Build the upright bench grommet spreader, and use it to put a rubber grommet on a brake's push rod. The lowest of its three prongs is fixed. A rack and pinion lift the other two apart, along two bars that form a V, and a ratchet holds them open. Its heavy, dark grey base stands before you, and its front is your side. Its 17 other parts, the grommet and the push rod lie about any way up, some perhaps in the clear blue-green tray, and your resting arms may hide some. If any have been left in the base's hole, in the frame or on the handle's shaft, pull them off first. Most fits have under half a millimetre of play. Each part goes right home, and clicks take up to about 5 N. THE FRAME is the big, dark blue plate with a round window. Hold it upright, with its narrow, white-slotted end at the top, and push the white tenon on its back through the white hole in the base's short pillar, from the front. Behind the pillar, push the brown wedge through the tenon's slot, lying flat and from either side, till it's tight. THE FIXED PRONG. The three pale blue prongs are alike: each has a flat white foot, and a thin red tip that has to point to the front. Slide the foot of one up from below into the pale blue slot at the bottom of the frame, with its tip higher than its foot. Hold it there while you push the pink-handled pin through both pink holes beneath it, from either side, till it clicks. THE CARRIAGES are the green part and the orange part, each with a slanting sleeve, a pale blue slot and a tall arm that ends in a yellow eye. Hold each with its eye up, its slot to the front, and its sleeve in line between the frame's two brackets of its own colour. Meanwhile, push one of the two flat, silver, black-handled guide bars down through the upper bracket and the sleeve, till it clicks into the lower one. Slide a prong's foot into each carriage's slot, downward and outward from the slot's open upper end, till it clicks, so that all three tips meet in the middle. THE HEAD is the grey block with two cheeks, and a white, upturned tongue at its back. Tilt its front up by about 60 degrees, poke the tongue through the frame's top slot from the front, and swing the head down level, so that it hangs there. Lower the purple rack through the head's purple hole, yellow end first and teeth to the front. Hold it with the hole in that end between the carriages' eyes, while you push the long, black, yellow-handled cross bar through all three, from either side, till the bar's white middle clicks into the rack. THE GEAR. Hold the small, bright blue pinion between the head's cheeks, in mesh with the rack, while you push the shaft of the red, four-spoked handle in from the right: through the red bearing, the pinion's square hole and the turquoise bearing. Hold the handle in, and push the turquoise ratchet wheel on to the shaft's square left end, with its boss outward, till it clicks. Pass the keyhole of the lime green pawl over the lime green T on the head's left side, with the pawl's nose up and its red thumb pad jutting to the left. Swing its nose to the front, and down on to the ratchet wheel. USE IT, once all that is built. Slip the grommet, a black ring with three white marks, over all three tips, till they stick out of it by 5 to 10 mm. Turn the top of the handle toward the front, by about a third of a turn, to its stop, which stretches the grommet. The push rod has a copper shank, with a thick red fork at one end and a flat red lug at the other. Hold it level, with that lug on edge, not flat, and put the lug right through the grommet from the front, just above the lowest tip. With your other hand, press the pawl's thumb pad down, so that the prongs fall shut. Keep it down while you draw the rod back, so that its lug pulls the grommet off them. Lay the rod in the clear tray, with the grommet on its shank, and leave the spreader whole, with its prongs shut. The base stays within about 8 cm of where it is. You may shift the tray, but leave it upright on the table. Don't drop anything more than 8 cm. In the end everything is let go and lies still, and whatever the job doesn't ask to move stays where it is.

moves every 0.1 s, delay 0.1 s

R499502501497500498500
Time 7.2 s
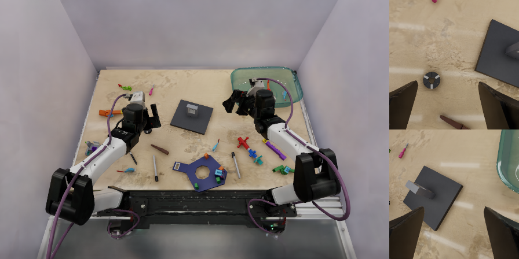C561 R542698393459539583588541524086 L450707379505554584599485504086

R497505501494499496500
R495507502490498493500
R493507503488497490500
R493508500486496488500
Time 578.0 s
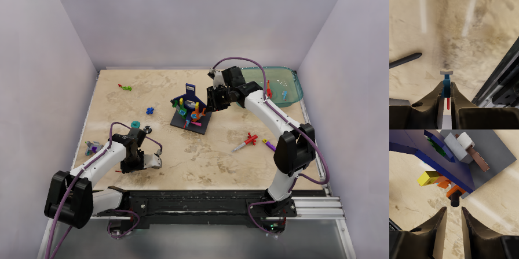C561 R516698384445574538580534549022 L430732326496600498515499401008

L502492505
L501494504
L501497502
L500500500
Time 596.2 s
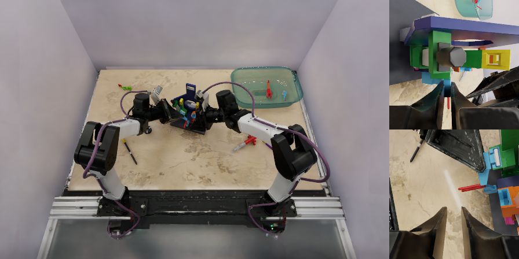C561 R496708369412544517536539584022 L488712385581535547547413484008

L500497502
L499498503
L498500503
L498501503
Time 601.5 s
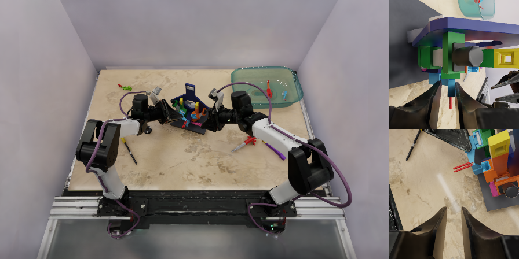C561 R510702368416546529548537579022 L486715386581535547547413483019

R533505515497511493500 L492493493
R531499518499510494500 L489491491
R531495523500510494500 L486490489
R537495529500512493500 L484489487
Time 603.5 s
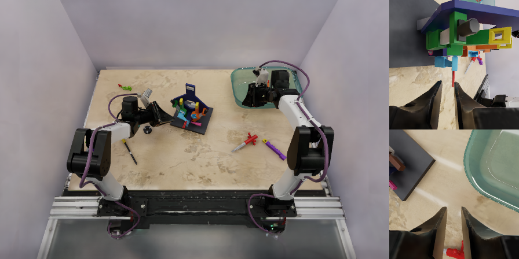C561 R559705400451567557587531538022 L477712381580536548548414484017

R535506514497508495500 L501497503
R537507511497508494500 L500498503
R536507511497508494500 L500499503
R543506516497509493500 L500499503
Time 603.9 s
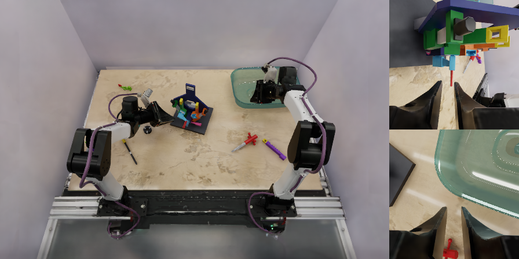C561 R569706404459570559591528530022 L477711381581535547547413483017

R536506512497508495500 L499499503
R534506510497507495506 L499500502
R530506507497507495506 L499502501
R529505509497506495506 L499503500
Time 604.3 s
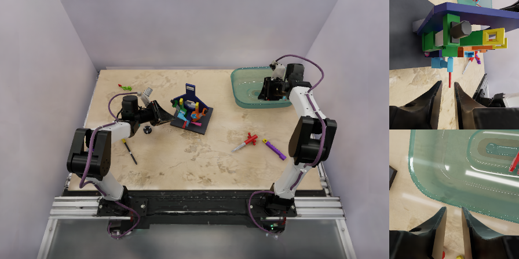C561 R580707409467572561594525521025 L478710381581534548547413483017

R529505508498506495500 L499502500
R525506506498505495500 L499503500
R521505504498504496500 L499503500
R519504504498504496500 L499503500
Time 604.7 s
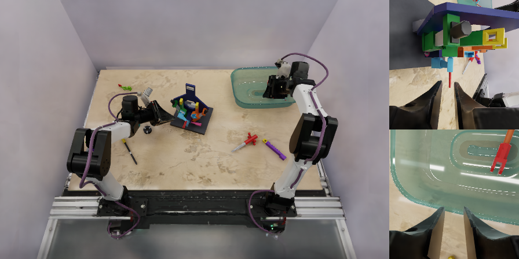C561 R587708412473573562596523516029 L478710381581534548547413483017

R519503505498504496500 L499502500
R520504504498504496506 L499502500
R520504504498504496506 L499502500
R519505504498504496506 L499502500
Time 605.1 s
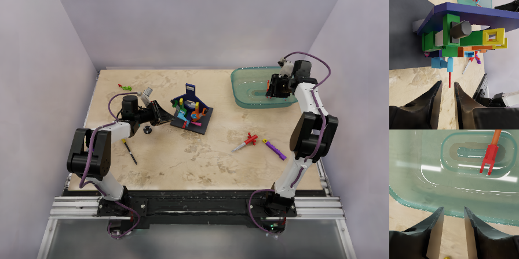C561 R591708413476574563597521512032 L478710381581534548547413483017

R519504504499504496500 L499502500
R519504504499504496500 L499502500
R520504505499504496500 L500502500
R521503506499504496500 L500502500
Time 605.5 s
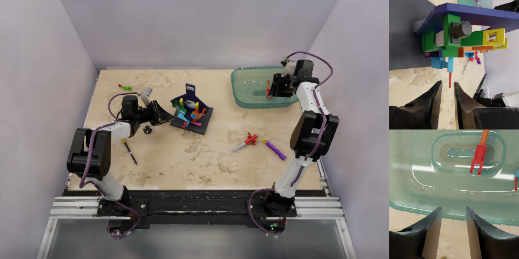C561 R595709415480575563598519509036 L478710381581534548547413483017

R520503506499504496500
R520504505499504496500
R519504505499504495500
R520504505499504495500
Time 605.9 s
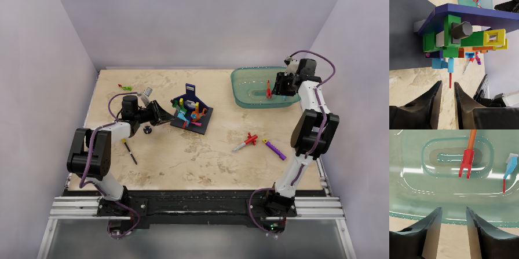C561 R599709417484575564598517505036 L477711382581534548547414483017

R520504506499504495500
R521504506499504495500
R522504506499505495500
R521504506499505495500
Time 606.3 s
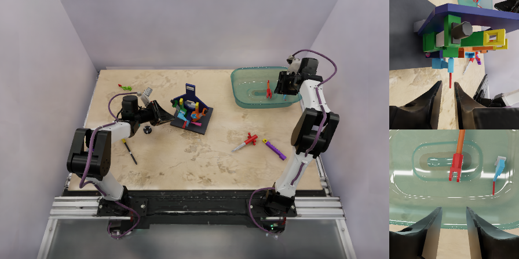C561 R603710419488575565599514502036 L477711382581534548547414483017

R521504506500505495500
R521503507500505495500
R521503507500505495500
R522502510501505495500
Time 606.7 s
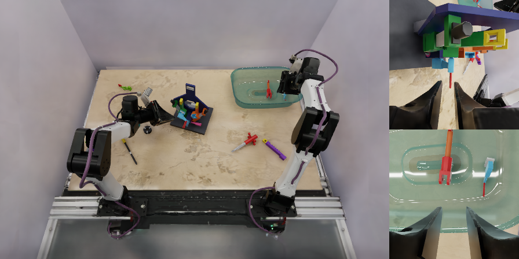C561 R608711420493576565599511498036 L477711382581535548547414483017

R521502510501505495500
R521502510502505495500
R521502510502505495500
R524503513503506494500
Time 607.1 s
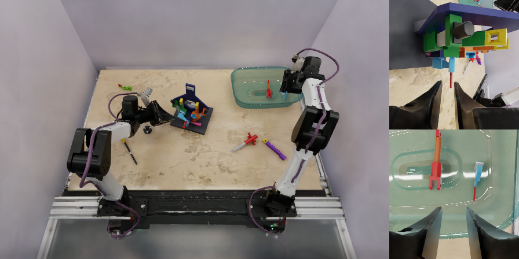C561 R611712422497576565600508495036 L477711381581535548547413483017

R527503517504507493500
R528506520504507493500
R527508520504507493500
R522506516503506495500
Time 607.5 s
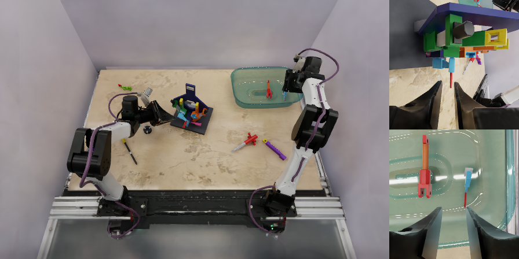C561 R616714426503575566599504491036 L477711381581535548547413483017

R517506513503505496500
R514505512503504497500
R513505513504504497500
R512505512504503497500
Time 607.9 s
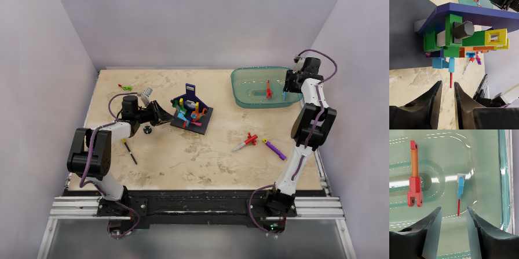C561 R619718428506575566599502489036 L477711381581535548547413483017

R511505511503503497500
R510505510503503498500
R510506510503503498500
R509506510503503498500
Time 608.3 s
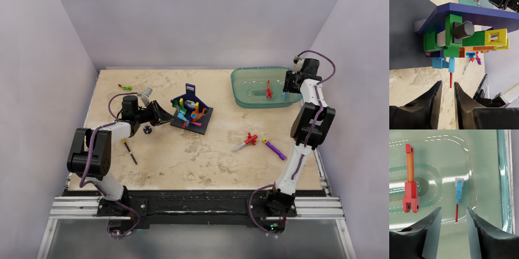C561 R620720430507575566599501488036 L477711381581535548547413483017

R508503509503503498500
R508501507503503498500
R507498506503502498500
R507498506503502498500
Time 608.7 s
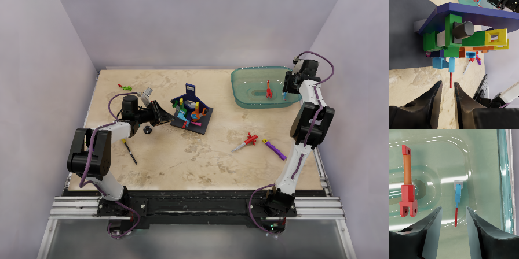C561 R620722431507575566599501488036 L477711381581535548547413483017

R507498505502502498500
R507499505502502498500
R506499504
R505499503
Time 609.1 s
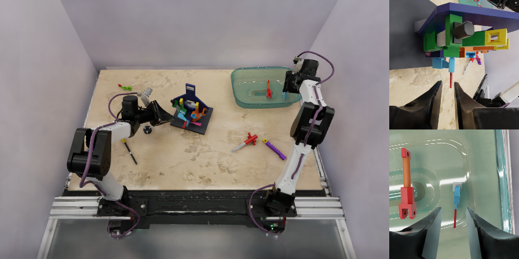C561 R621722432508574567599500487036 L477711381581535548547413483017

R503498502
R503498501
R502498501
hold
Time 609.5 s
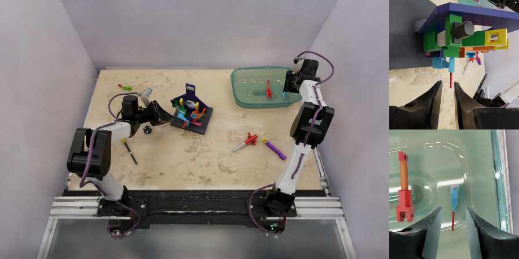C561 R622721432510573568599500486036 L477711381581535548547413483017

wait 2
R498502499
R499502499
R498502499
R499502499
R499502499
R499502499
R500510502499502501500
R500518505499503501500
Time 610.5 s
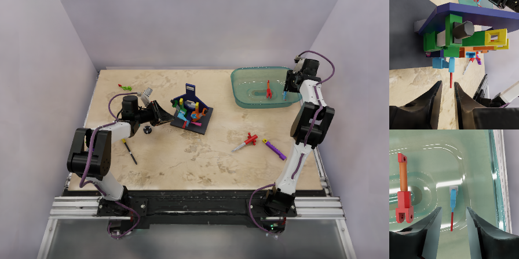C561 R622721433510573568599500486036 L477711381581535548547413483017

R501518505500503501500
R500514506
R499507508502502499500
R498503508502502499500
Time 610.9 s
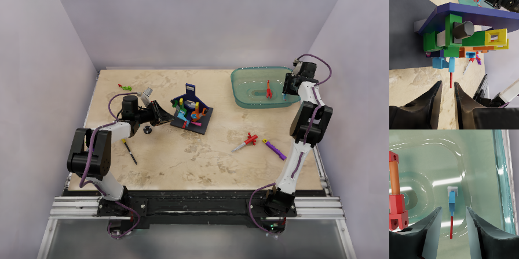C561 R623727433511574566599501483036 L477711381581535548547413483017

R498506507
R499507506501501499494
R498504507501501499494
R498500509502500499493
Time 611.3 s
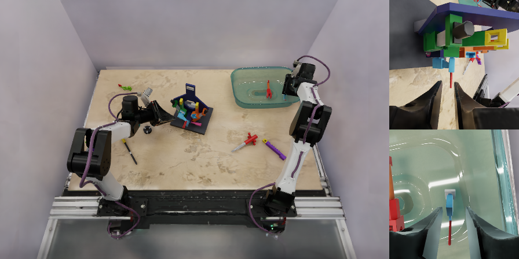C561 R624730434512574566598501481033 L477711381581535548547413483017

R498499510
R497499510
R497501510
R497501509
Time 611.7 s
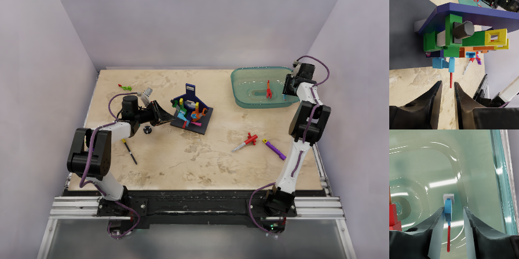C561 R624731435513574566598500480028 L477711381581535548547413483017

R496501509
R496501509
R496500509
R496499508
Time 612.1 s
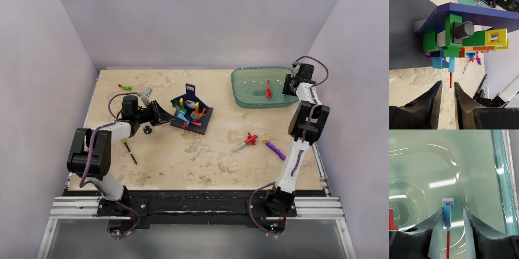C561 R625733437513574566598500480028 L477711381581535548547413483017

R495498506
R494497504
R494496504
R495495504
R495496504
R495496504
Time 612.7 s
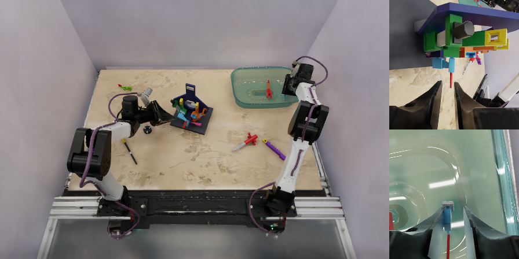C561 R625734437513574566598500480028 L477711381581535548547413483017

R497496503
R500496502
R502497501
R502498500
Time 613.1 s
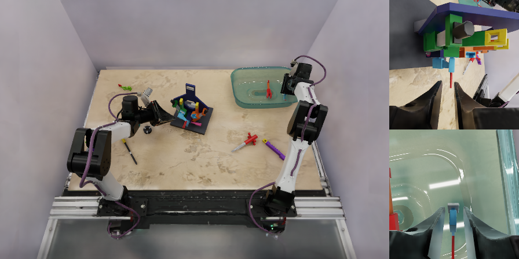C561 R623733438513573567598500481028 L477711381581535548547413483017

R502499499
hold
hold
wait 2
R501500499500501500472
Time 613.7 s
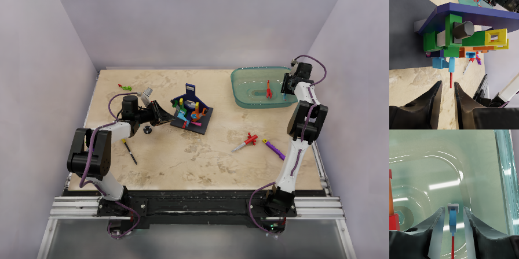C561 R623733439513573567598500481028 L477711381581535548547413483017

R500500499500500500472
R500500499500500500482
R500500499500500500493
R500500499500500500493
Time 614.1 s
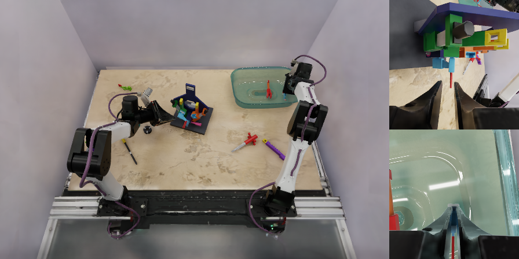C561 R623733439513573567598500481008 L477711381581535548547413483017

R499501499500500500493
R499495498
R499489498
R500484498
R500479497
R499479498
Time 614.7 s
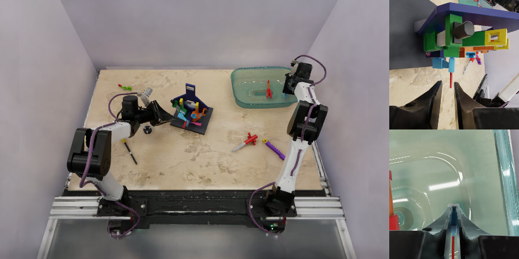C561 R623733439513573567598500481008 L477711381581535548547413483017

R499479499
R500480500
R500481499
R500481500
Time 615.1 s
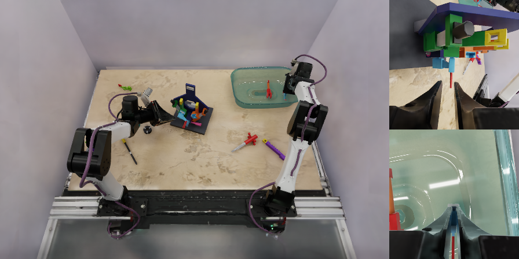C561 R623732438513574566598500481008 L477711381581535548547413483017

R500481500
R501481501
R501483501
R500487501
